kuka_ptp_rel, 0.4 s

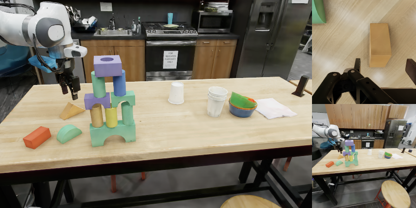R joints 1 24 -8 -99 4 123 26, 656 -66 90, 0 0 -100, 57 82 0, 71. Camera -56 -476 487, 87 7 -50, 9 -100 3

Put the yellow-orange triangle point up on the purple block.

PTP_REL {A1 0.31, A2 -0.01, A3 -0.32, A4 -0.07, A5 0.16, A6 0.03, A7 -0.09}
GRIP(71.6)
